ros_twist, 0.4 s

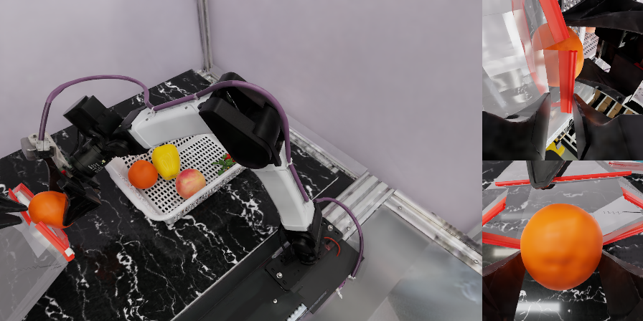R 369 65 155, -2 95 -31, 100 1 -4, 77. L 363 125 206, 5 -74 -67, 7 -67 74, 25. Camera -126 2 698, 48 -42 -77, -66 -75 0

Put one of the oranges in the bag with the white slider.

right_twist: {linear: {x: -0.002, y: 0.029, z: -0.024}, angular: {x: 0.00, y: 0.00, z: 0.00}}
right_gripper: {position: 0.060}
left_twist: {linear: {x: 0.000, y: 0.000, z: 0.000}, angular: {x: 0.00, y: 0.00, z: 0.00}}
left_gripper: {position: 0.000}
